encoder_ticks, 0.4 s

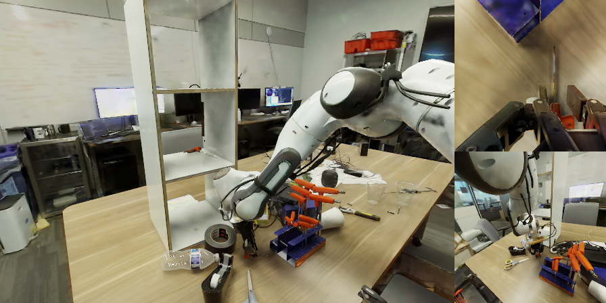R joints -26 61 29 -95 -57 126 -10, 584 -55 22, -18 -30 -94, -73 68 -7, 23. Camera 75 429 627, 78 -55 -29, -58 -81 -1
1752,2736,2375,964,1397,3481,1937,23

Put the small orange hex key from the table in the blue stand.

1760,2758,2371,989,1398,3494,1934,23
